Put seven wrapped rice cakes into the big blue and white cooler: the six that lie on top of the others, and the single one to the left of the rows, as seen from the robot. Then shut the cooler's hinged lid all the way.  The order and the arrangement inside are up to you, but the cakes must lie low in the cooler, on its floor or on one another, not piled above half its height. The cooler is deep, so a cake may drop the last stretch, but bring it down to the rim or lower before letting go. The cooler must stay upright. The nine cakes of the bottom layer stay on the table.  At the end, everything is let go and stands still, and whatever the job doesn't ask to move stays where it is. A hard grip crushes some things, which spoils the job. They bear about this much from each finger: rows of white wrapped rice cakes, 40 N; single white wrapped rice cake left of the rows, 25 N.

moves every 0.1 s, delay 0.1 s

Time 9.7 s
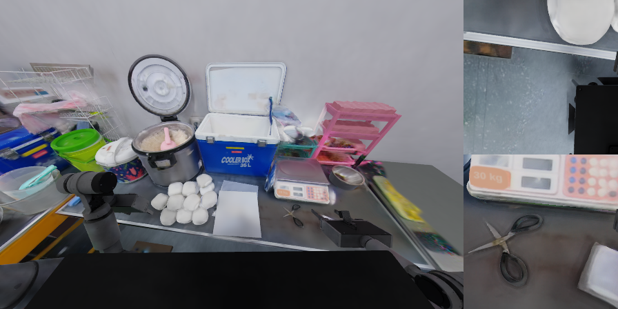C540 R601641321502559581600500498092e613624195 L398645321498597523600501501092e412631275 E500539

B514488504
B514488504
B514488504
B515488503
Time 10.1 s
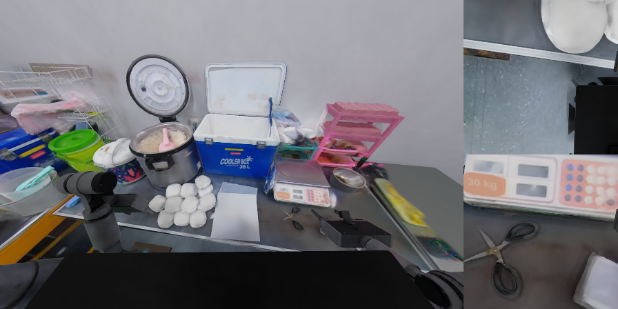C540 R600641321501559581600500499092e613623195 L397645318498597523600501502092e411630272 E500539

B515489504
B515489504
B514488504
B514488504
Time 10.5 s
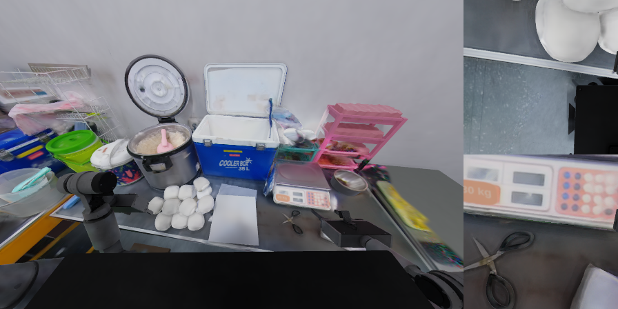C540 R601640322501559581600500499092e615622196 L398644319498597523600501502092e413629273 E500539

B514488503
B514488503
B514488504
B514488504
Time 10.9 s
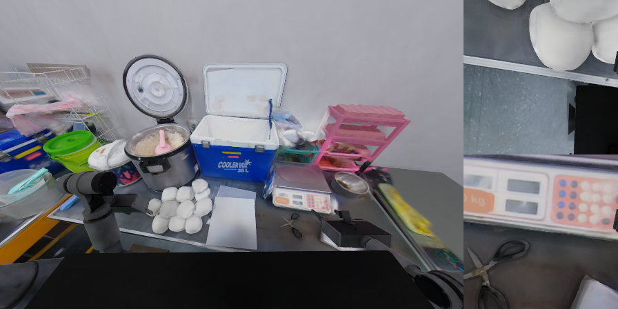C540 R603641318502559581600500498092e615623193 L400645318498597523600501501092e414630272 E500539

B514488504
B514488504
B514488504
B514488504
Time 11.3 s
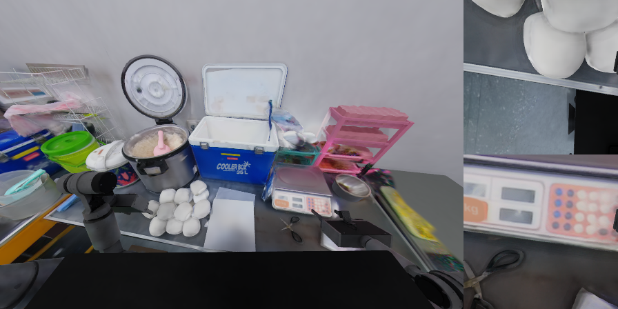C539 R605637323502559581600500498092e617620197 L401641322498597523600501501092e416626276 E500539

B514489504
B514489504
B514489504
B514488504
